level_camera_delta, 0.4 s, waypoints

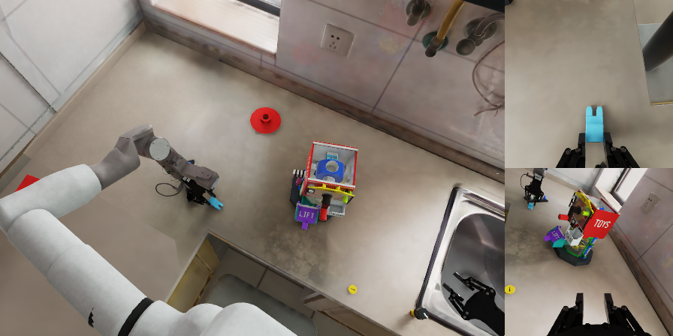R 454 809 76, -58 28 77, 63 -45 63, 26. L -133 1006 344, 48 82 -30, -51 -1 -86, 22. Camera 1024, 0 91 41, 100 0 0

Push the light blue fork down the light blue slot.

R500500500500500500499 L545367508525518510478
